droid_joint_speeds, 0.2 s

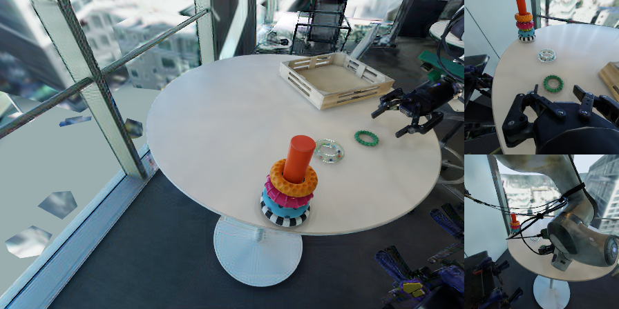R joints -19 32 -11 -117 61 107 31, 521 -85 42, 17 80 -57, 98 -21 0, 88. Camera 291 530 438, 61 -34 -71, -49 -87 0

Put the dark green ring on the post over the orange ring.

[-0.03, -0.01, 0.04, -0.01, -0.01, 0.02, 0.01, 0.00]
